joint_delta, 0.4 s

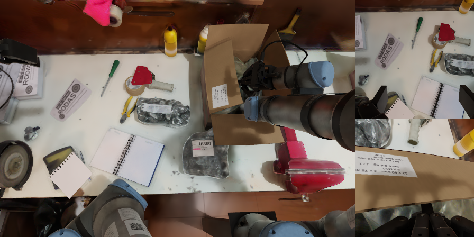R joints -91 -111 -127 -1 122 -83, 563 -267 225, 45 52 -73, 88 -14 44, 0. L joints -45 -55 -110 -84 71 40, 376 331 565, 48 2 -88, 1 -100 -2, 88. Camera 82 6 890, 44 -3 -90, -3 -100 2

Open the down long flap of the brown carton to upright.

R524532496484487524501
